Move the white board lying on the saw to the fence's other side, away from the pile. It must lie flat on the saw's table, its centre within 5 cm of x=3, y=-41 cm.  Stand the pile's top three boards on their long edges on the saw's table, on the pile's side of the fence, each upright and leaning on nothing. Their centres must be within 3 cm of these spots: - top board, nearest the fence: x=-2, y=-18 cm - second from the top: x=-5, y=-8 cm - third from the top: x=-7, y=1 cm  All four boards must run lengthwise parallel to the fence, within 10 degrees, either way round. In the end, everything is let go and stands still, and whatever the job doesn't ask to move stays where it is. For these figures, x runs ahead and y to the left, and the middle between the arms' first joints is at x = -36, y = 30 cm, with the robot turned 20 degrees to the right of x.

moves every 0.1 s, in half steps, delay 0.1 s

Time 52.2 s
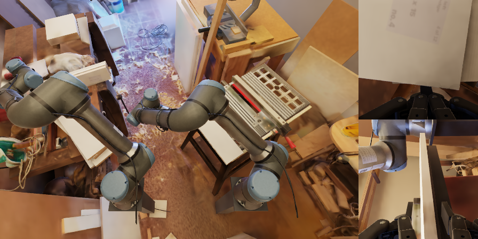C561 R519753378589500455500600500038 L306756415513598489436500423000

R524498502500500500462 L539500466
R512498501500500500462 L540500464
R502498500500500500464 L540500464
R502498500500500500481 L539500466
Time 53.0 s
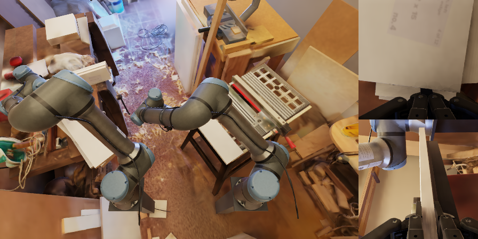C561 R524753378589500455500600500016 L319756404513599489436500423000

L496448500
L496432500
L503432488500492500500
L510442477500482500500
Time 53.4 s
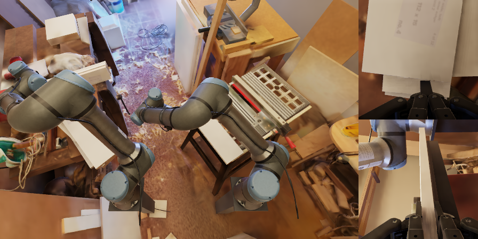C561 R524753378589500455500600500016 L320745403514598489437500423000

L524454456500464500500
L533458445500452500500
L543464428500436500500
L546468420500428500500
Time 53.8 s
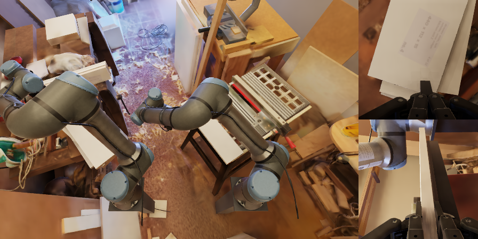C561 R524753378589500455500600500016 L325737394516598493461500408000

L550474412500424500500
L552476412500424500500
L552480412500424500500
L553482410500424500500
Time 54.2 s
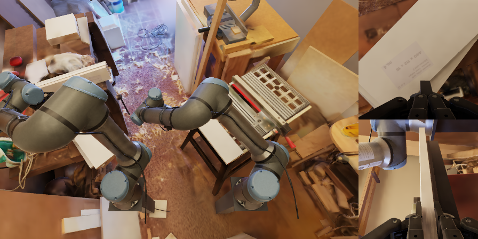C561 R524753378589500455500600500016 L335732378517598502509500400000

L550486412500424500500
L550488412500426500500
L548494420500434500500
L543498424500444500500
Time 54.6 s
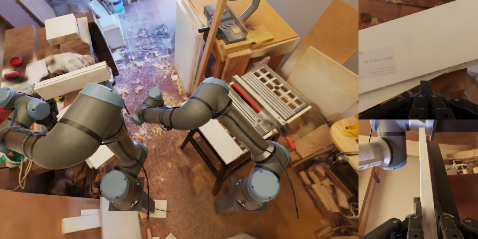C561 R524753378589500455500600500016 L343730364515598509549500413000

L533502443500462500500
L524504456500476500500
L512504479500490500500
L503502490
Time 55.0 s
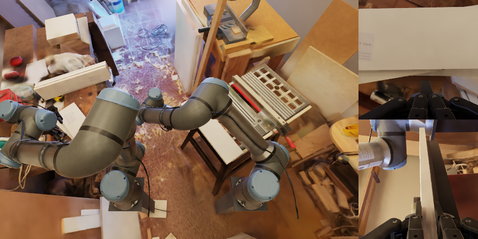C561 R524753378589500455500600500016 L350730353513598512568500427000

hold
hold
R504486502 L500512500496500504500
R508474505 L498524498493500507500
R523446512 L500548496487500513500
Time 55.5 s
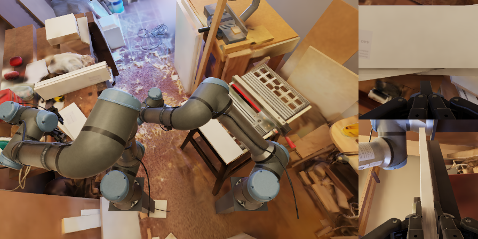C561 R524751379589500455500600500016 L349732353510599510568500427000

R535430517 L498564496482500516500
R557420531 L500570498483500514500
R570426543 L500566498489500511500
R591434555 L502550498495500506500
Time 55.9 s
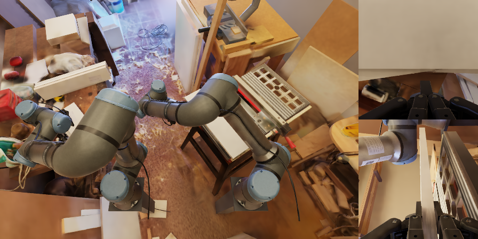C561 R533738384589500455500600500016 L349743352501600501568500427000

R599440559500498502490 L502540498
R609450564493500509490 L508520505
R612456569488500517490 L515510511
R618464571484502521490 L528502525
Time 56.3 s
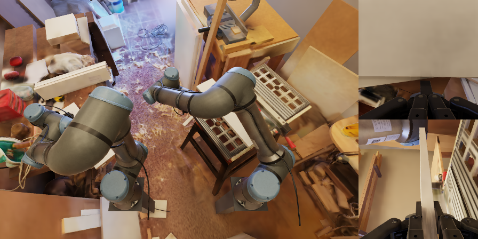C561 R549728394589502455496600498016 L350748353500600500568500427000

R622470574484502523490 L537500534
R624478576484502523490 L535500531
R623482578484502525490 L526500525
R623488578484502523490 L513490509
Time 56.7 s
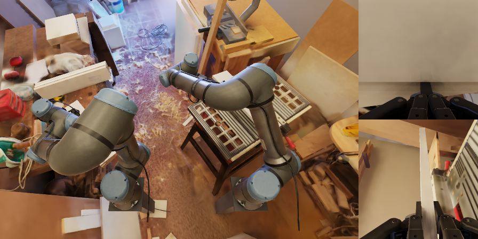C561 R575723410588511453480597486016 L356748359500600500568500427000

R625492578484504523490 L504476502
R625498578484504523490 L500468502502492502500
R625506578484502523490 L501470506505486507500
R623514580482502522490 L513468515511472513500
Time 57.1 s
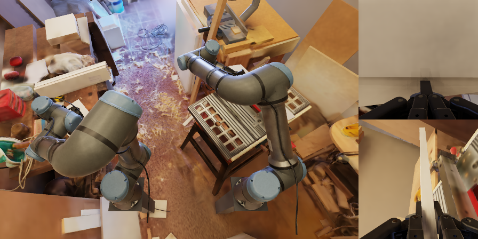C561 R595721422585518450468592478016 L357744359499600501570501429000

R623518580482502522490 L520466520514462517500
R616526575484502521490 L527466529518448524500
R610530569486500519490 L529472533517440530500
R593540559491500513490 L533478535515436534527
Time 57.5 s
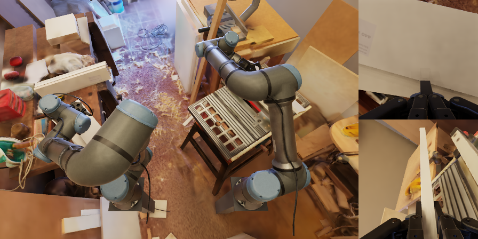C561 R617724437581524447455584470016 L360738363485599508585517450000

R582546552493500507490 L535480533513436535527
R555542537 L535484533509436537536
R538534526 L535486533505436537523
R517518512 L535490535499436536510
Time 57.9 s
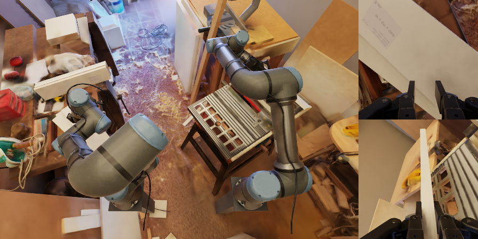C561 R631731446580526446451581467016 L368735370457590502590543495037

R508512505 L535486535496438538500
R500506502 L537490536492438537500
R500506500 L537490536491436537500
R500506500 L539494538487436535500
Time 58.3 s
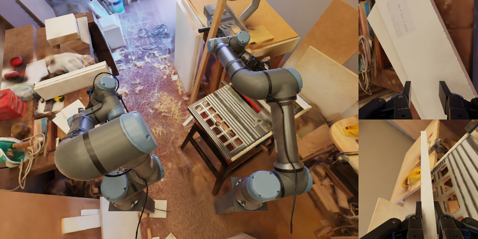C561 R632732446580526446451581467016 L374732376441578477573563526037

R500504500 L541494536483436533500
R500504500 L539500534481444528500
L537504534482450524500
L528508527486466517500
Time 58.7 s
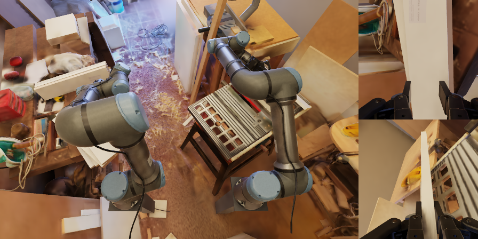C561 R632732446580526446451581467016 L381732382441564450549577540037

L520506520491476511500
L509504507496490504500
L504502504
hold
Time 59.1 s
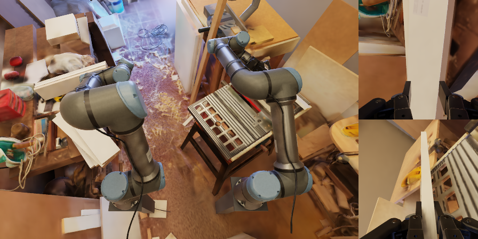C561 R632732446580526446451581466016 L384733385445557439539582542037

hold
hold
R500516500 L500506500495502506500
R500532500 L500512500491502509500
R500538500 L502524502478504522500
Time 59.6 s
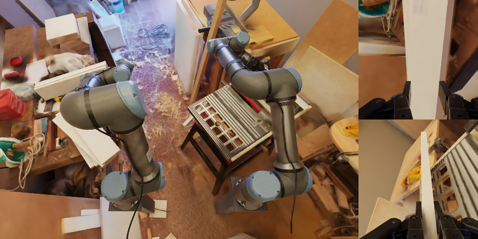C561 R632735446580526446451581466016 L384734385443554438537584540037

R500532500 L502534504469504531500
R498516500500500500540 L500546502458508542500
R498508500500500500540 L498552500454508546500
R498502500500500500540 L494546497458508540500
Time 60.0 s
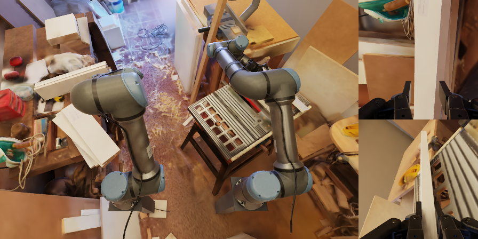C561 R632738446580526446451581466028 L384741385432523431516597517037

R498502500500500500540 L492538495467506533500
R489500493500500500539 L487526489480504518500
R481500488500500500526 L483522486487502511500
R475494486502500500513 L472512475496500504500
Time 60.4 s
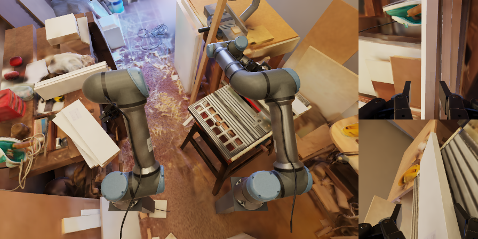C561 R631739445580526446451580466079 L382746383428502431501600501037

R475486488 L463508464
R480474494 L463504464
R486464501 L469500471
R494472503 L481500484500502500462
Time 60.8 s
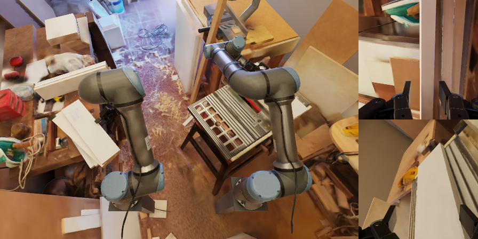C561 R628736444580526446451580466079 L376748378428500431500600500037

R496484504 L491498493500502500462
R500496502 L498498500500500500463
R500496502 L500498500500500500481
R500496500 L500498500500500500483
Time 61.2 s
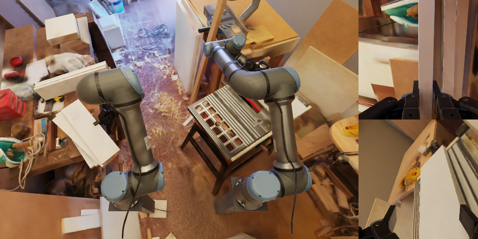C561 R627735444580526446451581466079 L375748376428500431500600500017

R500496500 L500498502500500500483
L500500500500500500483
hold
hold
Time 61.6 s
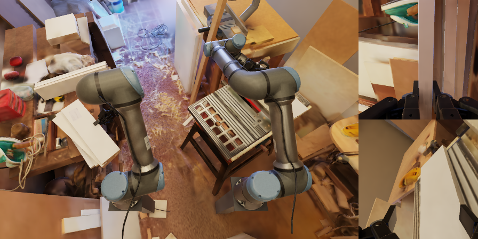C561 R627734444580526446451581467079 L375747377427500431500600500017

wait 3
R502486498499498506500 L506484501
R502474496499494510500 L510470503
R509450489500492520500 L528436505
R514438483504492526500 L539416510502500496490
R518434476507502537500 L561416512509500493490
